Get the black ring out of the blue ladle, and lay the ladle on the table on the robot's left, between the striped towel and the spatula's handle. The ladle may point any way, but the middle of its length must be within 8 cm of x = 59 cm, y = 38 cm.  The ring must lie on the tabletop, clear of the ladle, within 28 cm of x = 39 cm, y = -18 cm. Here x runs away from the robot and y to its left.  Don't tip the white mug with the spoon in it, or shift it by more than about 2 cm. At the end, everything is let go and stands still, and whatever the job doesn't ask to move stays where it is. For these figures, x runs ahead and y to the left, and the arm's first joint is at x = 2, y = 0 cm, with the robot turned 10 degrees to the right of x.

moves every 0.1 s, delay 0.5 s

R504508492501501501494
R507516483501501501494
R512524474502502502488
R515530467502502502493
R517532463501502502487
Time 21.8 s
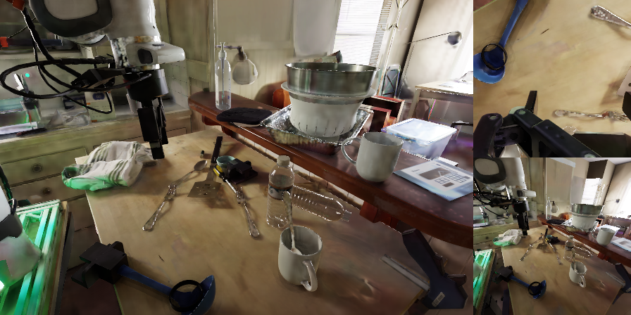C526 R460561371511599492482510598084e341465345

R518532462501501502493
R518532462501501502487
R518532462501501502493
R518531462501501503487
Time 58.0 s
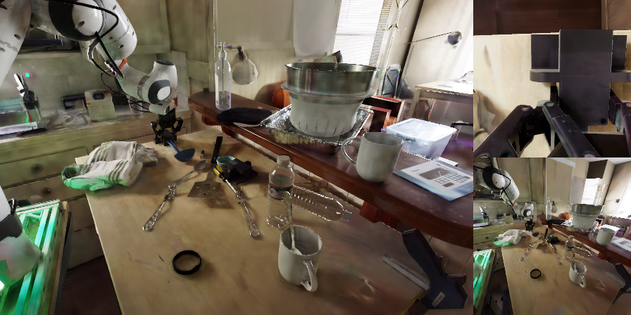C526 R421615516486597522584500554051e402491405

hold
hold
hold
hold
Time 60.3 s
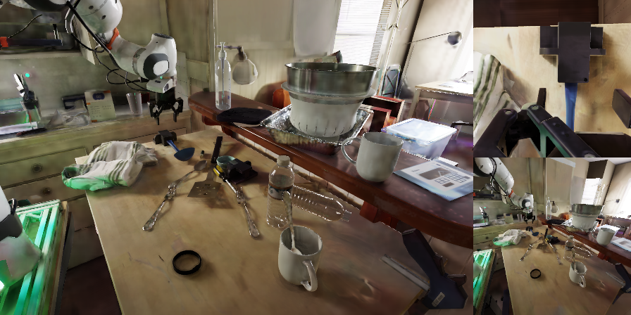C526 R424592510486597522584500554067e397479395

R501499503
R501500502
hold
hold
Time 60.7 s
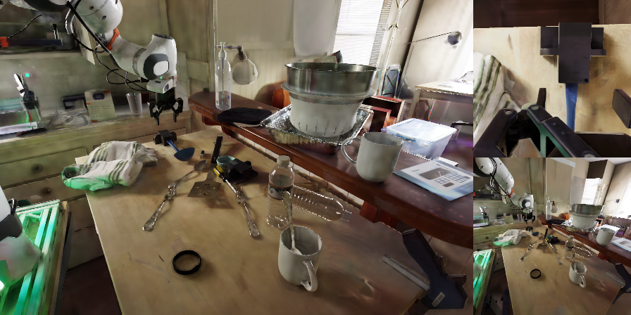C526 R424593510486597522584500554067e397479395

hold
hold
hold
hold
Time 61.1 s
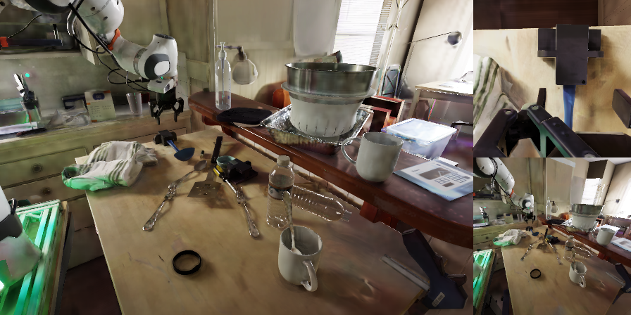C526 R424593511486596522584500554067e397480395

hold
hold
hold
hold
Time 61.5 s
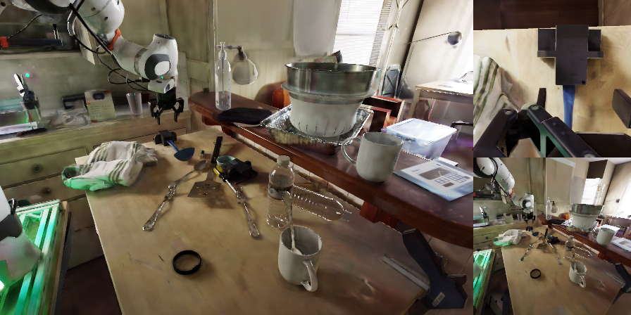C526 R424593511486596522584500554067e397480395

hold
hold
hold
hold
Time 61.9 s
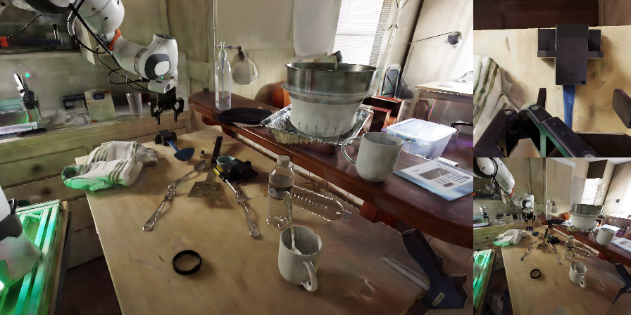C526 R424593511486596522584500554067e397480395

hold
hold
hold
hold
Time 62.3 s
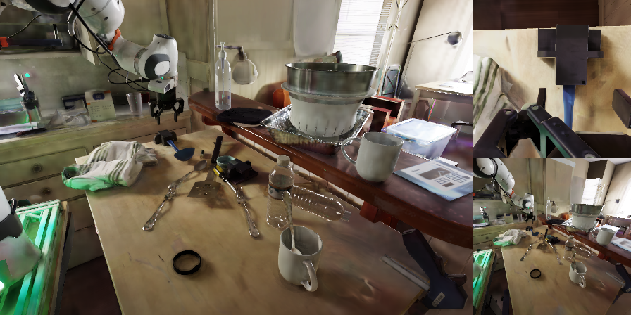C526 R424593511486596522584500554067e397480395

done
